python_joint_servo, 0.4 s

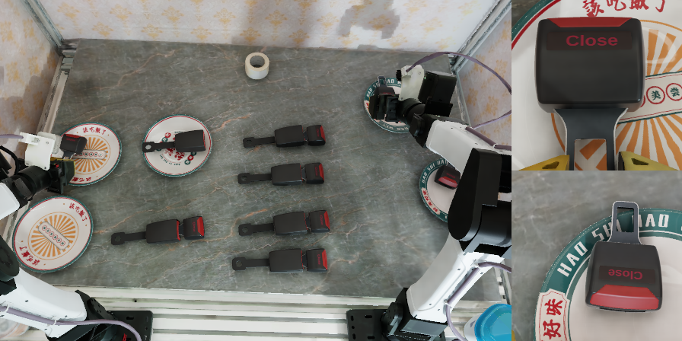R joints -10 115 71 1 -11 -9, 526 -357 77, 75 8 -66, 8 -100 -3, 75. L joints 38 101 45 3 32 37, 367 449 38, 71 -15 -69, -21 -98 1, 21. Camera 3 8 839, 40 -2 -92, -1 -100 2
right.servo_j([-0.167, 2.010, 1.247, 0.025, -0.199, -0.158])
right.gripper.move(0.075)
left.servo_j([0.657, 1.769, 0.785, 0.047, 0.558, 0.643])
left.gripper.move(0.021)

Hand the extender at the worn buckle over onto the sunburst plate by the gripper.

right.servo_j([-0.176, 2.037, 1.260, 0.087, -0.170, -0.149])
right.gripper.move(0.074)
left.servo_j([0.672, 1.792, 0.779, 0.079, 0.545, 0.639])
left.gripper.move(0.000)
